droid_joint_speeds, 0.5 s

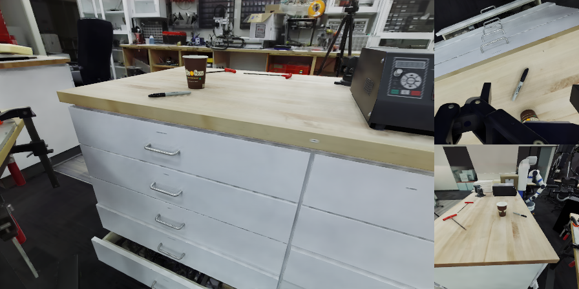R joints 2 -37 -11 -152 2 121 -23, 372 -32 287, 9 12 -99, -26 96 10, 88. Camera 321 -570 164, 46 76 -45, 86 -51 2

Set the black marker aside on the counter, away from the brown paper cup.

[0.07, 0.42, 0.13, 0.06, 0.05, 0.34, 0.30, 0.08]
